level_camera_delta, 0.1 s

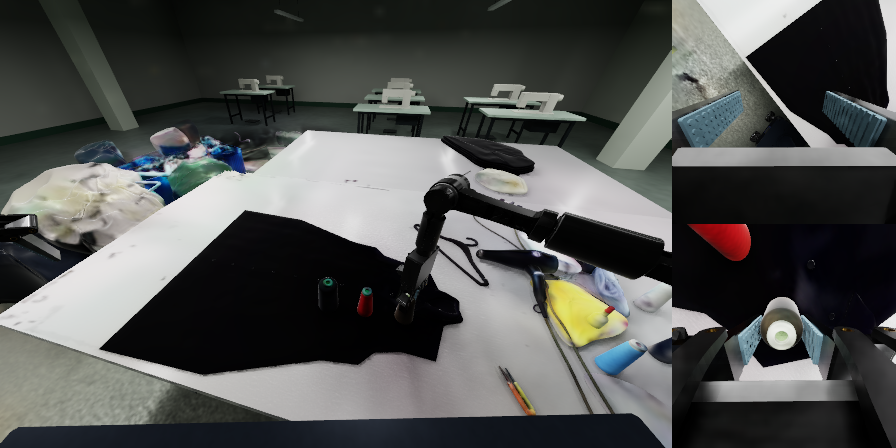R 211 583 401, 0 100 -1, 71 1 70, 44. L -497 275 242, 2 96 29, 76 -20 62, 84. Base. Camera 667, 0 59 81, 100 0 0

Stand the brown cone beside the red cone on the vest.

R500502502501500500524 L500500500 B500500500
